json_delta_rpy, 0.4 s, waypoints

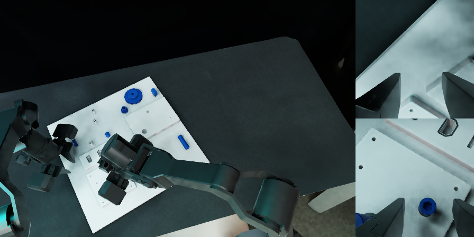R 310 118 49, 39 47 -79, 77 -64 0, 33. L 352 255 43, -12 -23 -96, 89 -45 0, 28. Camera 20 -1 807, 47 -10 -88, -23 -97 -2

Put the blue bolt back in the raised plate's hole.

{"right": {"position": {"x": -0.9, "y": 0.3, "z": -10.5}, "rotation": {"roll": -0.2, "pitch": -0.1, "yaw": 0.1}}, "left": {"position": {"x": 0.1, "y": 0.1, "z": -0.1}}}
